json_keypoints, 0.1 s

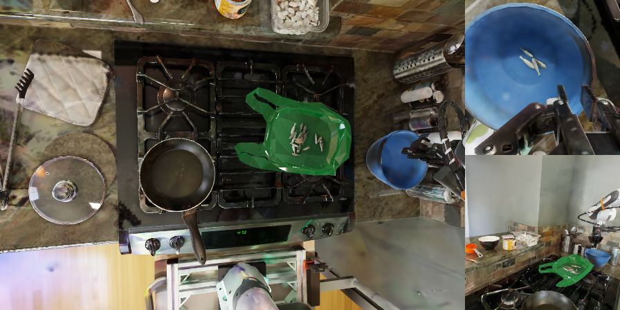R 448 -459 167, 3 1 -100, 52 85 2, 22. Camera 452 209 770, -1 -21 -98, 0 -98 21
{"arm": {"points": [444.1, -459.4, 286.9, 436.6, -476.5, 166.5, 458.6, -440.7, 167.4]}}

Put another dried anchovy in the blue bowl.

{"arm": {"points": [444.9, -410.9, 294.2, 431.5, -426.7, 174.1, 458.2, -394.3, 174.2]}}
